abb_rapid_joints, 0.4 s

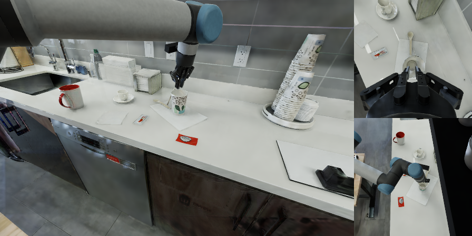R joints -211 -52 54 -95 -73 -98, 763 -223 164, 21 22 -95, 91 -41 10, 18. Camera 155 -443 385, 79 30 -53, 37 -93 3
MoveAbsJ [-211.4,-52.0,54.0,-95.5,-72.5,-97.6], vmax, fine, tool0;
g_MoveTo 17.9;

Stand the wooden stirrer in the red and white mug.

MoveAbsJ [-206.1,-51.9,53.8,-98.9,-82.4,-96.9], vmax, fine, tool0;
g_MoveTo 17.7;
